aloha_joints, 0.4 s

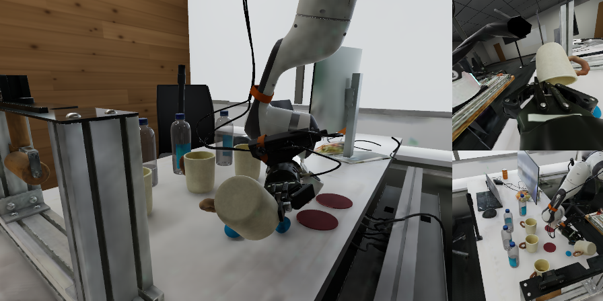R joints -23 47 -4 -115 44 79 25, 349 36 83, -37 93 -5, 90 34 -27, 11. Camera 169 416 303, 59 -77 -25, -79 -61 0
[-0.395, 0.815, -0.068, -2.010, 0.768, 1.384, 0.440, 0.12]

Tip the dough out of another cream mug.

[-0.413, 0.842, -0.055, -1.982, 0.783, 1.365, 0.438, 0.00]
